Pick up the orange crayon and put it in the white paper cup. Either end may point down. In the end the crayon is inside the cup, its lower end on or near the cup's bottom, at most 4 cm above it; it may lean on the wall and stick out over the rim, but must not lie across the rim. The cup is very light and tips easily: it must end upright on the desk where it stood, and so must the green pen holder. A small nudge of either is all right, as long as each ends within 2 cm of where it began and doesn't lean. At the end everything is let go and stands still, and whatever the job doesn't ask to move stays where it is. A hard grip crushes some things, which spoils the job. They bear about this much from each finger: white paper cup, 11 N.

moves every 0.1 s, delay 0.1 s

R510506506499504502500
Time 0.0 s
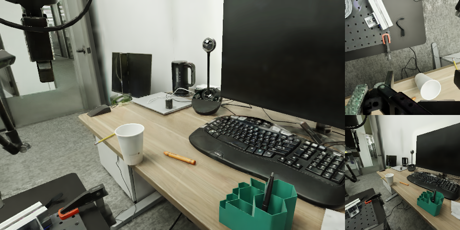C521 R441517353482596520455474585087e378420255

R521513512498508504500
R529518518498509506500
R529517518498510506500
R527515517498510506500
R516509510499506503500
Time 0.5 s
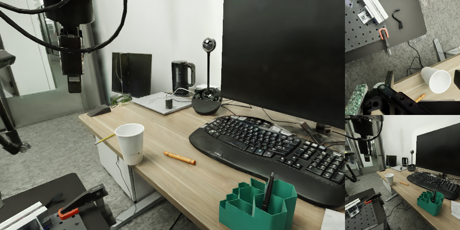C521 R453524360477595520472474592087e390414268

R518510511499506503500
R521511513498508504500
R529518518497510506500
R520513513499506504500
R517510511499506503500
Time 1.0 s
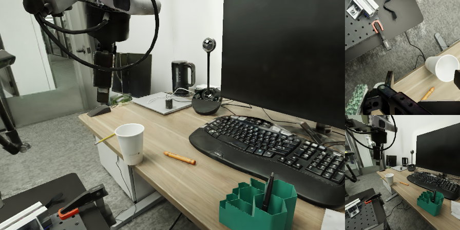C521 R464532366473594520486476596087e405413281

R518510512498508504500
R528518517498510506500
R520514512499506504500
R517510511499506503500
R518510513498508504500
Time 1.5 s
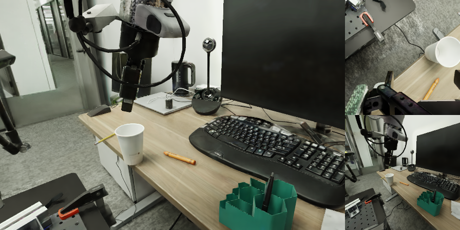C521 R473537371469593522501478597087e418415291

R527519518498510506500
R519515511499506505500
R516510510499506504500
R518510513498508504500
R527520517497510506500
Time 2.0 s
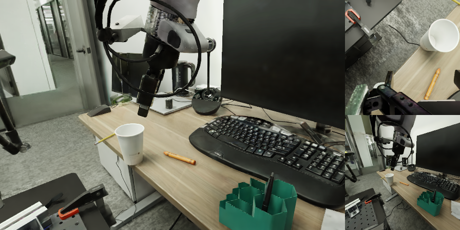C521 R484544378466591524518482597087e428420299

R518515511498506504500
R516511511499506504500
R517511513499508505500
R526522517498510506500
R518517511498506504500
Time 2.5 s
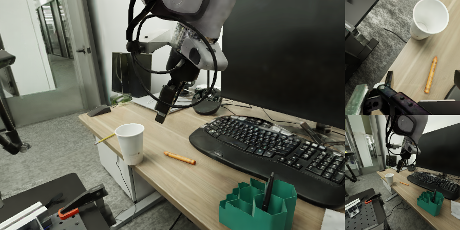C521 R495554385461588526534487593087e440428307

R514511511499505503500
R516513513498508505500
R524524516498510506500
R516519511499506504500
R513514511499506503500
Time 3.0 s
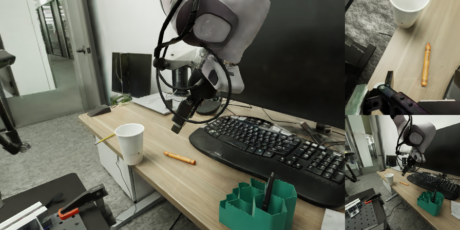C521 R504564391458586529546493589087e450439314

R513516513498509505500
R517526515498509506500
R513521510499505504500
R506511507499503502500
R502510506
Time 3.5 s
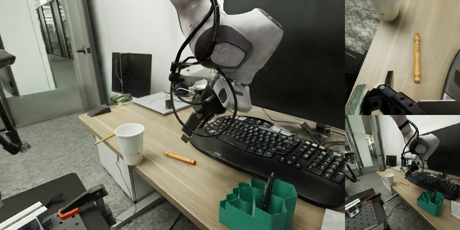C521 R509572396456584531556498583087e457450318

R502517506500501501500
R503516506500502501500
R503509505
R502506504
R501507503
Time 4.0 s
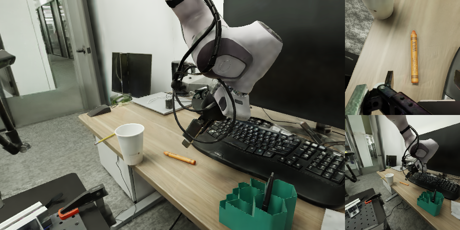C521 R510578398456584532558500582087e459454320

R501508503
R502507504500501500500
R502507504
R501504502
hold
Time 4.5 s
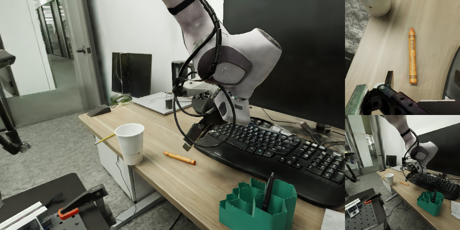C521 R510582399456584532558500581087e460456321

hold
hold
hold
R498505498500501501460
R497511495500501501460
R495518495500501500464
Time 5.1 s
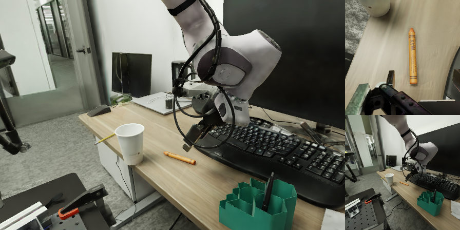C521 R510583398455584532559501581074e460457321

R496519498500501500474
R495515501500501500484
R499508501500500500494
R499506502
R499507502
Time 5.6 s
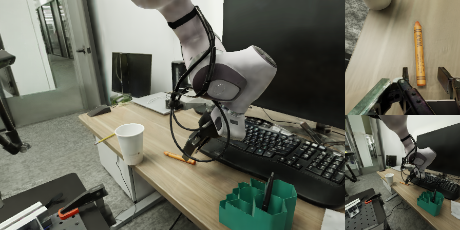C521 R508589397456584532560501580048e461459322

R498510502
R499509502
R499507502
R499507502
R499506502
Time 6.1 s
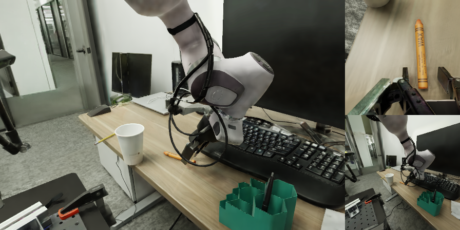C521 R507593398455584532560501580048e462461323

R500503501500500500460
R501500501501500500460
R501500500500500500460
R500501500500500500465
R500501500500500500475
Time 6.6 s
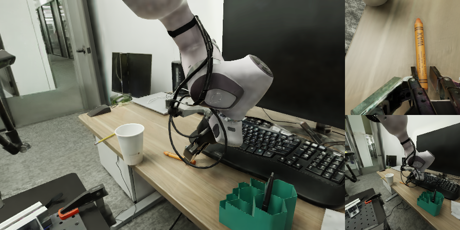C521 R507594398456584532560501580014e462462323

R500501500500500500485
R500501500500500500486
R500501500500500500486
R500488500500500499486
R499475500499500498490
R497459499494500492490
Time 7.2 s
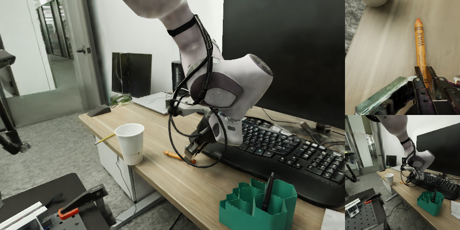C521 R507590399457584533560500580013e459458323

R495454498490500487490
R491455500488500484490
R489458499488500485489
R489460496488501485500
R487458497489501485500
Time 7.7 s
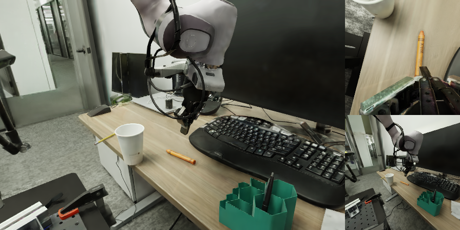C521 R504567399479597515560500580000e444441323

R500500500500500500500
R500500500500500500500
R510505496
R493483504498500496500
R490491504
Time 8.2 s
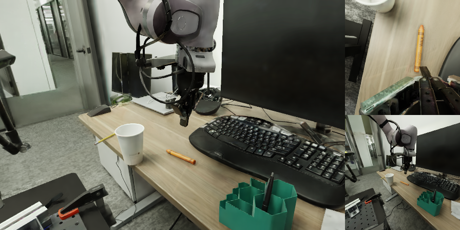C521 R501561401485598512560500580000e439437323

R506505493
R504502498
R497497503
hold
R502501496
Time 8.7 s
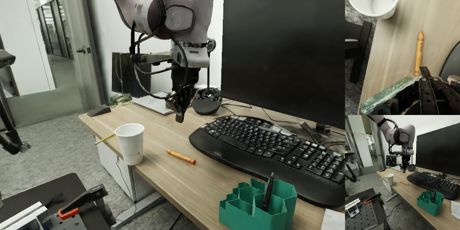C521 R502563400485598511560500580000e437436323

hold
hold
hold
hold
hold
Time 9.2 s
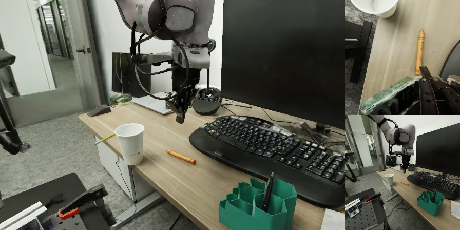C521 R502563399485598511560500580000e438436322

hold
R503504499502501503540
R506509498505502506540
R511516496508502510540
R513519496510503511540
R510518499510503511540
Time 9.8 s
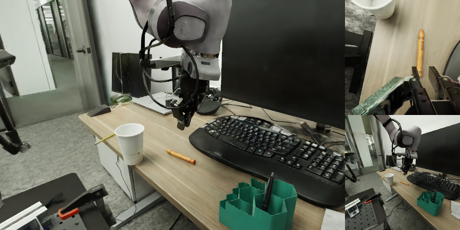C521 R506568397474594522563500577031e444440321

R507516500508503509540
R504512502506502508540
R503510503504501506537
R502509502503501504528
R500508502503501503519
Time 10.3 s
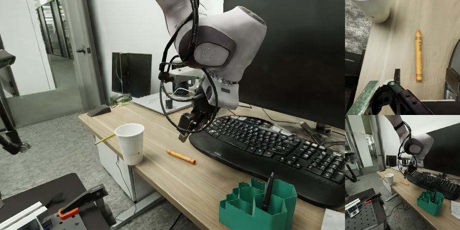C521 R508574397463587532567501575078e453446320

R499508502503501503510
R501508501503501503500
R502508502503501503500
R501506502502500502500
R500503502
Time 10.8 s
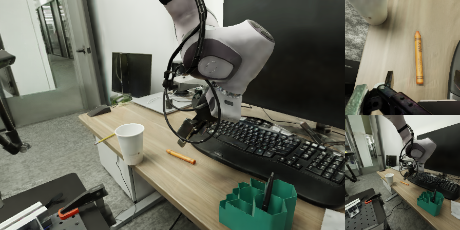C521 R508578397460584537568500574087e456449319

hold
hold
hold
hold
R502509500500500500460
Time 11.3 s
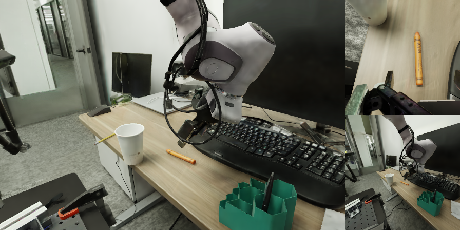C521 R508578397460584537568500574087e457451320

R503517500500501500460
R503525501500501500464
R501523503501500500474
R500518504501500500484
R501509503501501500494
